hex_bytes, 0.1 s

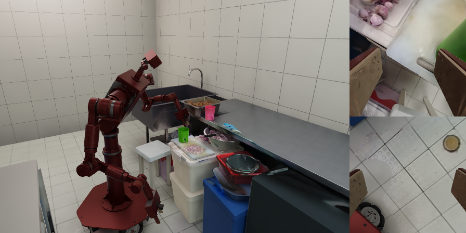R -95 1047 1099, 33 94 -2, -12 3 -99, 74. L 108 777 1920, 42 87 -27, -56 1 -83, 43. Base. Head 32 58. Camera 908, 0 34 94, 100 0 0

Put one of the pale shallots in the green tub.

8008008008008008000047337508A38108BE8016D280080080D800800
